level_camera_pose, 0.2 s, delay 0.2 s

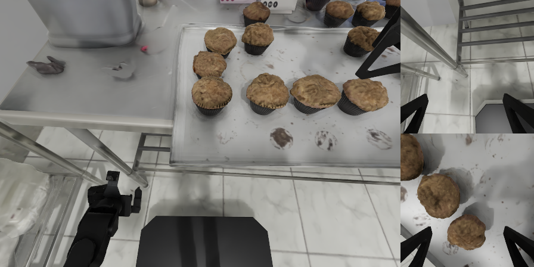R 289 190 258, -20 97 17, 64 0 77, 95. L -253 597 132, -9 73 67, 99 16 -4, 99. Base. Camera 298, 0 87 50, 100 0 0
R572548314480597517564500577095 L437649283491573567599516496099 B500500500

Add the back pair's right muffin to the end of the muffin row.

R563547325480597517562499578095
